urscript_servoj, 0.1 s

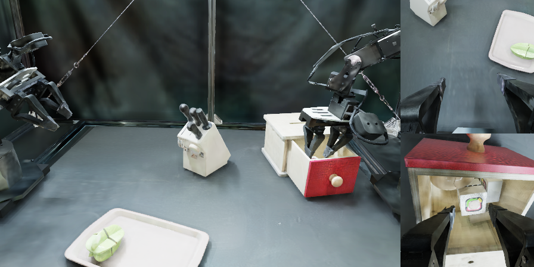R joints -28 -22 55 3 47 -141, 102 -261 76, 4 16 -99, -37 92 14, 40. L joints -6 -77 68 12 50 -16, 16 291 181, 6 -76 -65, -100 -9 1, 69. Camera -583 -35 416, 92 6 -40, 7 -100 0
servoj([-0.4867, -0.3869, 0.9664, 0.0520, 0.8166, -2.4541]) # right
rq_move(106) # right
servoj([-0.1078, -1.3359, 1.1791, 0.2089, 0.8740, -0.2797]) # left
rq_move(0) # left

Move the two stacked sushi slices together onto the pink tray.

servoj([-0.4756, -0.3749, 0.9671, 0.0453, 0.8105, -2.4420]) # right
rq_move(104) # right
